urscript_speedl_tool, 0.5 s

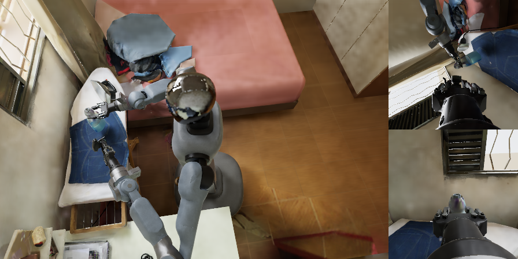R -596 1190 679, -96 21 -19, -19 0 98, 49. L -451 1094 457, -57 18 80, -26 89 -38, 32. Camera 1469, 0 90 44, 100 0 0

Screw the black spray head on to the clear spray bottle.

speedl(in_tool([0.000, 0.000, 0.000, 0.00, 0.00, 0.00]), a=5) # right
rq_move(238) # right
speedl(in_tool([0.003, -0.002, 0.001, 0.00, 0.00, 2.06]), a=5) # left
rq_move(255) # left
